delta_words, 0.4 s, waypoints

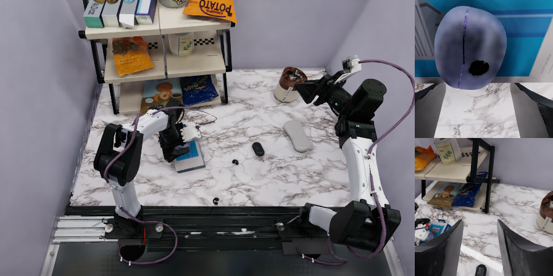R 314 608 559, -53 1 85, 82 27 51, 45. L -146 934 484, 16 99 2, 27 -3 -96, 82. Camera 959, 1 86 50, 100 -1 0

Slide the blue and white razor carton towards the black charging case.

R open 1 L right 8 down 1 away 5 tipaway 1 ccw 1 tipright 2 open 1
